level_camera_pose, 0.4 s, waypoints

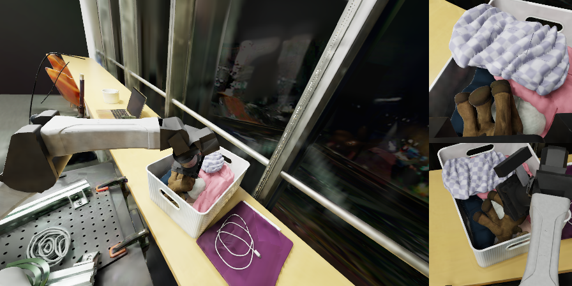R -19 393 425, 10 71 70, 98 5 -19, 41. Camera 566, 11 49 87, 98 -21 0
R495598356510571570598505481041

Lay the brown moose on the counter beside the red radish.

R498605361512573567598501480040
